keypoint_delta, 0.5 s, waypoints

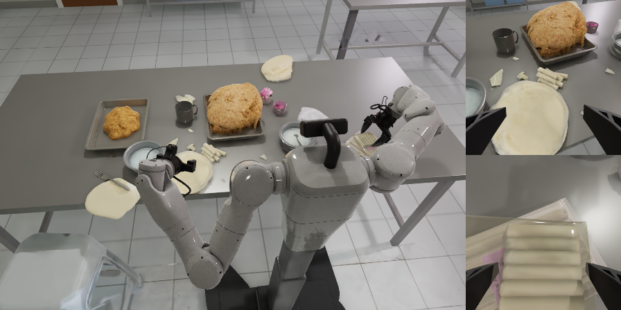R 653 1053 1045, -43 90 -11, -25 0 97, 89. L -191 888 770, 21 58 79, 97 -1 -25, 90. Camera 1125, 0 75 67, 100 0 0

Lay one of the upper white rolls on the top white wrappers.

R501478500500500495499500504
